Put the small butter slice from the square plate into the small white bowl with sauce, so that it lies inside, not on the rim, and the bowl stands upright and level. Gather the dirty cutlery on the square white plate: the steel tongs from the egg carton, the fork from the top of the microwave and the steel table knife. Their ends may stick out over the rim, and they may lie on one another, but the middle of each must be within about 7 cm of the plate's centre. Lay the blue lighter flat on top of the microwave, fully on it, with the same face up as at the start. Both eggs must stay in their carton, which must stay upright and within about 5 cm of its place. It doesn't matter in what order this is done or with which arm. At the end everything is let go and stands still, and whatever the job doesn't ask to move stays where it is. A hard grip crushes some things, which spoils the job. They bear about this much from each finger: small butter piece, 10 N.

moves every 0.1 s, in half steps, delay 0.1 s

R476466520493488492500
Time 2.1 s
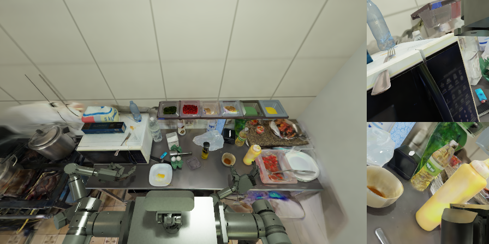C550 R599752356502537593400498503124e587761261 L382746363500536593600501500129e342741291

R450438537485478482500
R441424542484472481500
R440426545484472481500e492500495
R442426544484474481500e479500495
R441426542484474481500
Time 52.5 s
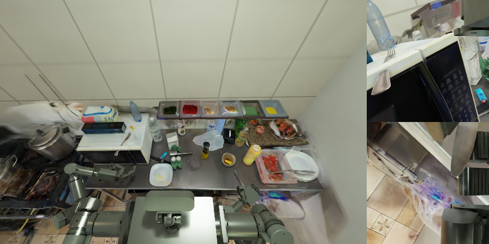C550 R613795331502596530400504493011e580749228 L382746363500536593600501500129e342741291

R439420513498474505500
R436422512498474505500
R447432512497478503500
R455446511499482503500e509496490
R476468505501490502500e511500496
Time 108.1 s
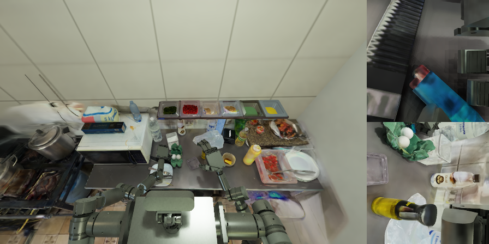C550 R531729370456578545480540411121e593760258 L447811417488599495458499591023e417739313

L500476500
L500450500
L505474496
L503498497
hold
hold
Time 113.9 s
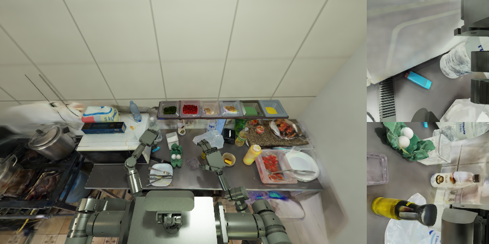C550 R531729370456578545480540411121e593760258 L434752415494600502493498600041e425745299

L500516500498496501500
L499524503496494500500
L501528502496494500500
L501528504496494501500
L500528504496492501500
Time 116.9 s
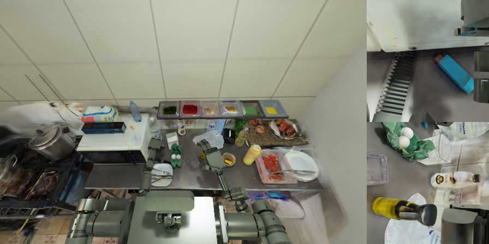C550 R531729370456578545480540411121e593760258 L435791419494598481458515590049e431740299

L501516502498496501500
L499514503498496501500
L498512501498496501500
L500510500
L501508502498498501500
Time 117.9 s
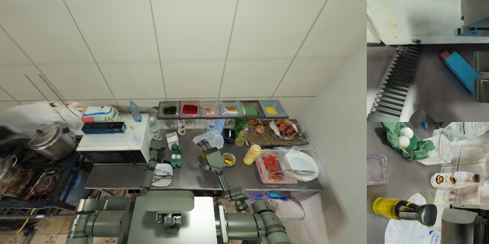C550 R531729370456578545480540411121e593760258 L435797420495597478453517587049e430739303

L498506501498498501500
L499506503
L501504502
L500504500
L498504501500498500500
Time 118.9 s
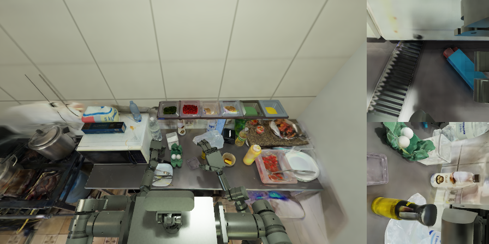C550 R531729370456578545480540411121e593760258 L435800420495597476451518585049e430738305

L498504501
L498504501
hold
hold
hold
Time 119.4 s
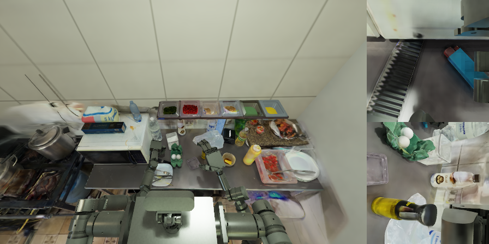C550 R531729370456578545480540411121e593760258 L435801420495597476450519585049e430738305

hold
L501502502
L501504502
L501504502
L501504502
L499504503
L499504503
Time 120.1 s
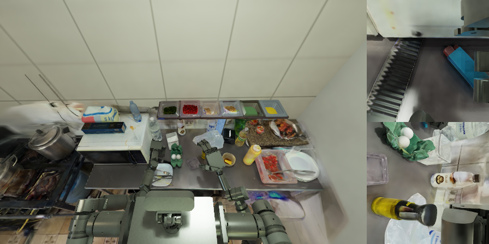C550 R531729370456578545480540411121e593760258 L435802421495597476450519585049e429738306

L499504503
L501504502
L501504502
L499504503
L499504503
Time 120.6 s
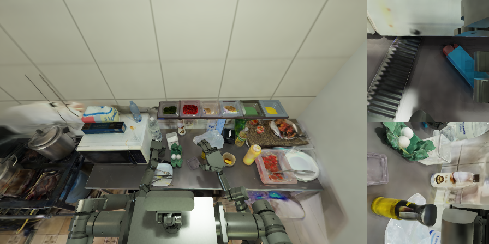C550 R531729370456578545480540411121e593760258 L435803421495597476450519585049e428739307

L501506502
L501506502
L499504503
L499504503
L499504503
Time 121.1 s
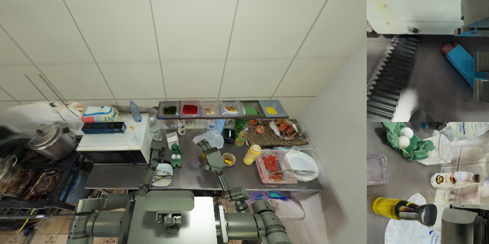C550 R531729370456578545480540411121e593760258 L435804422495597476450519585049e426739308

L501504502
L501504502
L499504503
L499504503
L501504502
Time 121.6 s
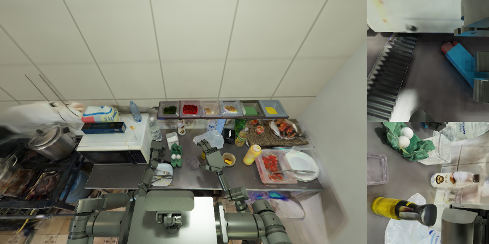C550 R531729370456578545480540411121e593760258 L435805422495597476450519585049e425739309

L500506500
L500504500
L498504501
L500506500
L500506500
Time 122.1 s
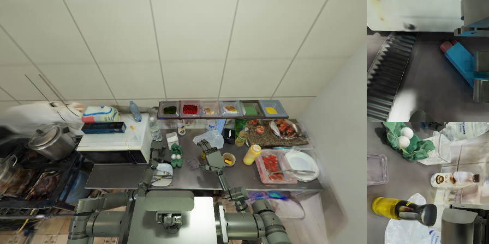C550 R531729370456578545480540411121e593760258 L435805423495597476450518585049e424739310

L500504500
L500500500
hold
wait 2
L500502500
hold
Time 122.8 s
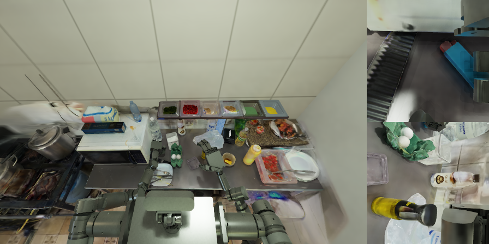C550 R531729370456578545480540411121e593760258 L435806423495597477450518585049e424739310

L506500493498504501500
L509500486498508501500
L510502481500510500500
L510502481498510501500
L512502482498510501500
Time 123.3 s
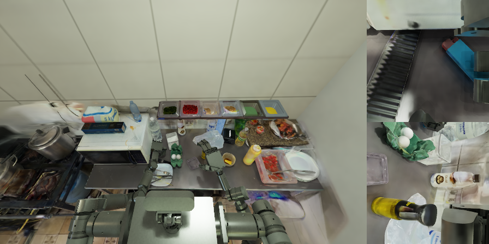C550 R531729370456578545480540411121e593760258 L436806420492597476455518588049e424741306

L510504481498510501500
L510500481498510501500
L510500481500512500500
L505502490500506500500
L505502490498506501500
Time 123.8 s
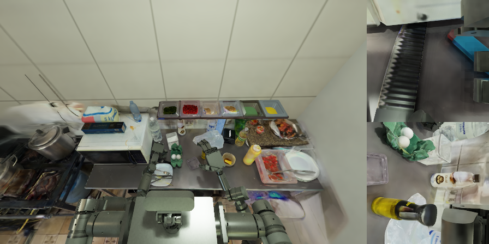C550 R531729370456578545480540411121e593760258 L439806415490597476463519591049e423745301

L508502488498508501500
L507502491500506500500
L505500490500506500500
L505500490498506501500
L506502489498506501500
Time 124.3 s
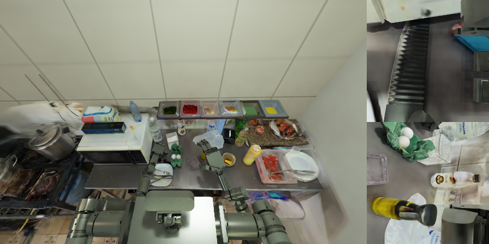C550 R531729370456578545480540411121e593760258 L440806413488596476469520593049e422746298

L503500492
L504500494500504500500
L504502494500504500500
L503502492500504500500
L503500492500504500500
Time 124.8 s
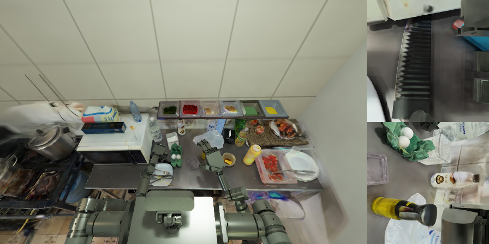C550 R531729370456578545480540411121e593760258 L441806411487596476472520594049e421747297

L504502494498504501500
L503502497
L501488497
L500476500
L500486500
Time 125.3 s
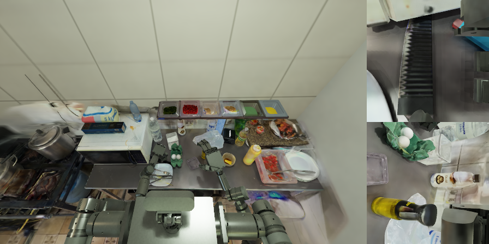C550 R531729370456578545480540411121e593760258 L442804410486596476475520595049e422748296

hold
hold
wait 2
L494500511502494499500
L488500520502486499500
L486500520502484499500
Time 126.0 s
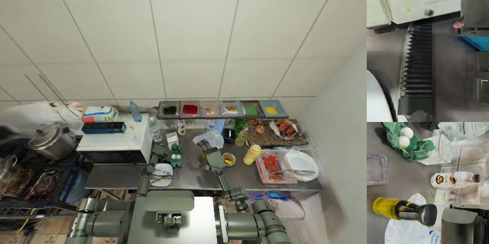C550 R531729370456578545480540411121e593760258 L441804411487596475472521594050e424746296

L488500520502484499500
L488500518502486499500
L489498517502488499500
L489498515502490499500
L491498514501490497500
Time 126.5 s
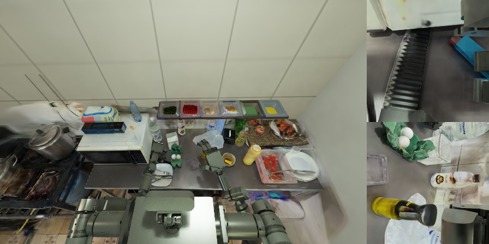C550 R531729370456578545480540411121e593760258 L438804416491596475460519590050e427743300

L492500512502492499500
L494500511502492499500
L494500511500492500500
L493498509500494500500
L495498508502494499500
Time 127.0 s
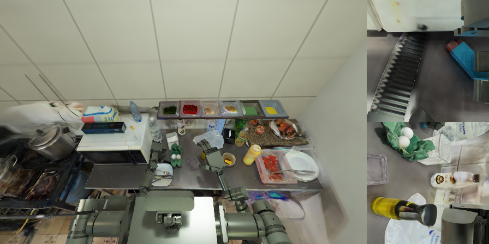C550 R531729370456578545480540411121e593760258 L436804419494597475453519586050e428740304

L495500508
L496500506500496500500
L497500503
L496502501
L500504500
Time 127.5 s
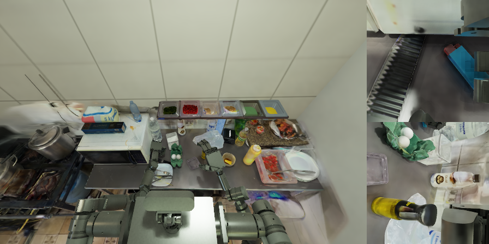C550 R531729370456578545480540411121e593760258 L435804420495597475450519585050e428739306

L500506500
L498506501
L498504501
L501504502
L501504502
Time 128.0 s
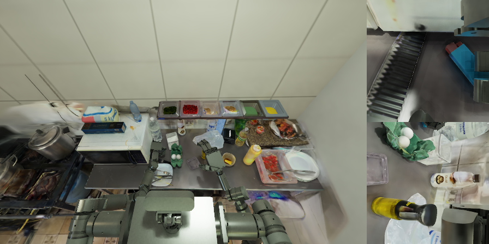C550 R531729370456578545480540411121e593760258 L435805420495597475450519585050e427739307

L500504500
hold
L500504500
L500506500
hold
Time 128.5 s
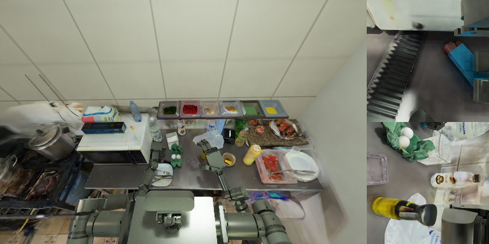C550 R531729370456578545480540411121e593760258 L435806421495597476450518585049e426739307

L500504500
L500504500
hold
hold
hold
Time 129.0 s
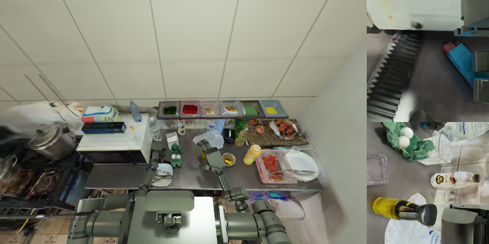C550 R531729370456578545480540411121e593760258 L435806421495597477450518585049e426739308

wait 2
L503502497
L507502495500504500500
L509500496500506500500
L509502495500506500500
L509502495
L507502495499504498500
L507502497
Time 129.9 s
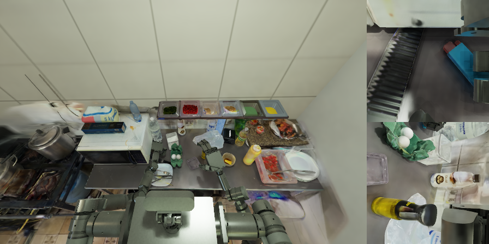C550 R531729370456578545480540411121e593760258 L436806420493597477453517587049e425741306

L506502498500504500500
L505502496
L505502496500504500500
L504500499
L503502497
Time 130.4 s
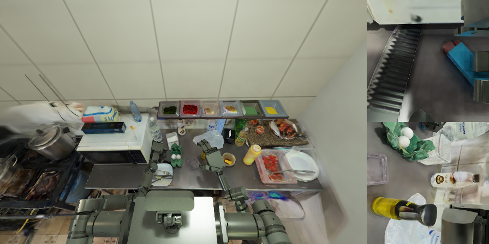C550 R531729370456578545480540411121e593760258 L438806419493597478456517588049e424742305

L505502496500502500500
L506500498500504500500
L506502498
L505502496497502499500
L505500496497504499500
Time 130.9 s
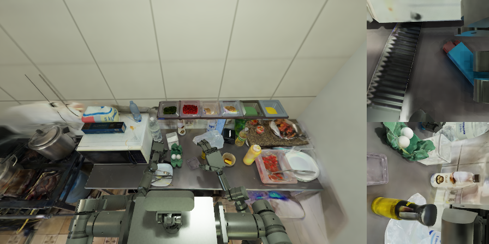C550 R531729370456578545480540411121e593760258 L439806419492597478458517589049e423742305

L506502498
L504502499
hold
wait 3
L498502490500510500500
L495502481500520500500
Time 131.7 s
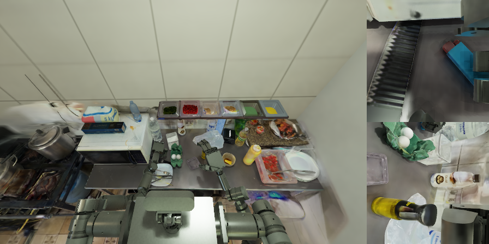C550 R531729370456578545480540411121e593760258 L439806418492597477461518590049e422743304

L494502479501522502500
L491504478501520502500
L494502485501512502500
L494502490498512501500
L495502487498516501500
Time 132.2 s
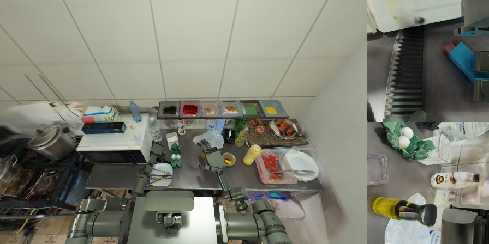C550 R531729370456578545480540411121e593760258 L438806414488597480476517595050e411750299

L495502487500512500500
L495502487500512500500
L493502488501512502500
L494502490501512502500
L496502491500510500500
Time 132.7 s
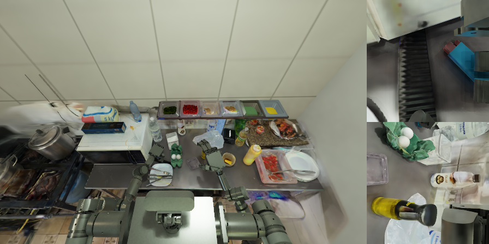C550 R531729370456578545480540411121e593760258 L437806411484597482487516598050e399753299

L495502493500508500500
L495502493500508500500
L495502493498508501500
L495502493498508501500
L497500493500506500500
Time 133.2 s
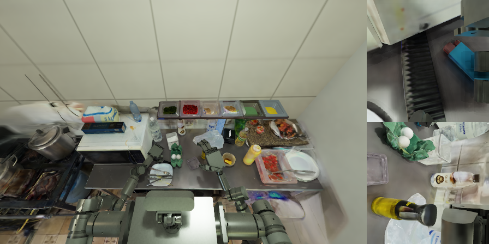C550 R531729370456578545480540411121e593760258 L436806409483597483495516599050e390753300

L498500494500504500500
L499490498
L499480498
L499486498
L500498500
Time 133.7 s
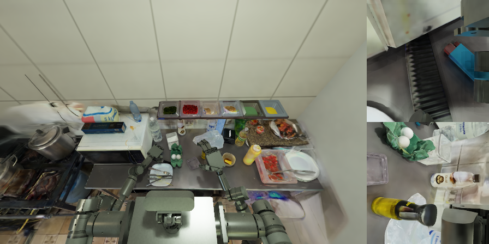C550 R531729370456578545480540411121e593760258 L435804408482597483498517598050e387753300

hold
hold
hold
hold
L495500510501494504511
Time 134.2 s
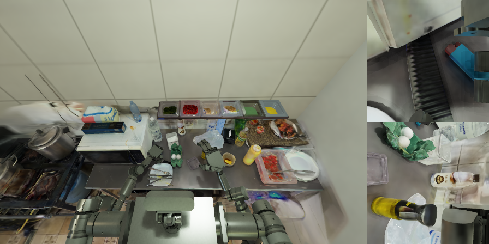C550 R531729370456578545480540411121e593760258 L435804407482597482498518598050e389753300

L491500521501488508511
L490500525502486510505
L490500525502486510500
L494500517500490506500
L495500519500490506500
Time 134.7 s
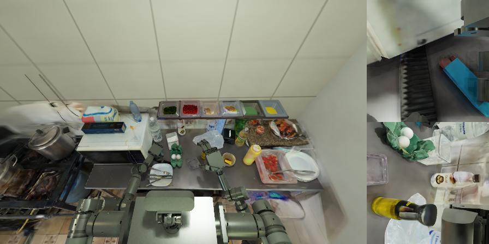C550 R531729370456578545480540411121e593760258 L433804413477596481487516598059e401752300

L492502524501488508500
L492502524501486508500
L492500523501488508500
L497508514500492504500
L503518507
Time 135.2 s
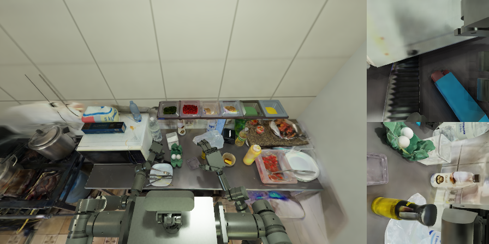C550 R531729370456578545480540411121e593760258 L431805418473594479475514596059e411748303

L501516502
L499514496
L499508487
L502502482
L502502482
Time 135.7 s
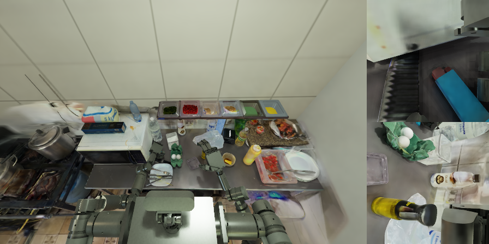C550 R531729370456578545480540411121e593760258 L431808417472594479474514596059e411748304

L502502489
L502502489
L501500487
L501500487500502500500
L502502489
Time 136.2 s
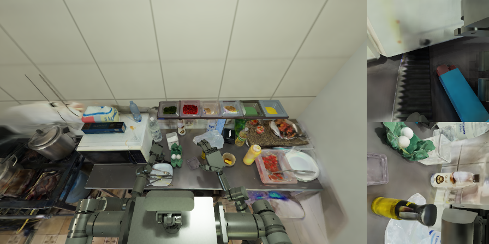C550 R531729370456578545480540411121e593760258 L431808414472594479474514596060e413750300

L501502491
L501500491
L501500491
L502502493
L502502493500502500500
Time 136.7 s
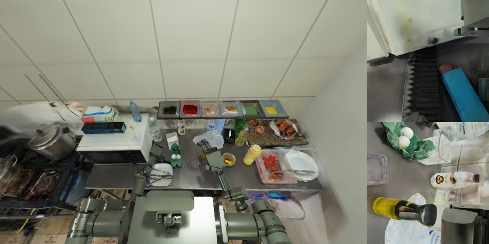C550 R531729370456578545480540411121e593760258 L431808412472594480475513596060e413751297

L502500493
L502500495
L500502496
hold
L500500496
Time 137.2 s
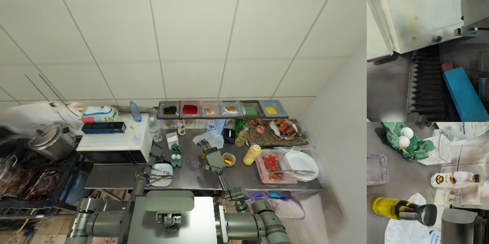C550 R531729370456578545480540411121e593760258 L431808411472594480475513596061e412751296

L502500495
L502502495
L500500496500502500500
L500500496
L500500496
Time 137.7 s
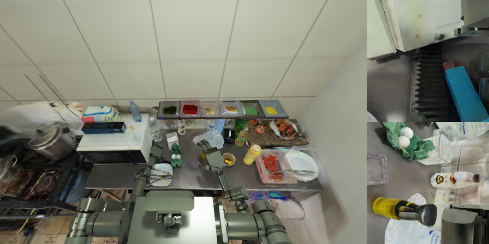C550 R531729370456578545480540411121e593760258 L432808409472594480476513596061e413752295

L500502496
L500502496
L500500496
L500500496
hold
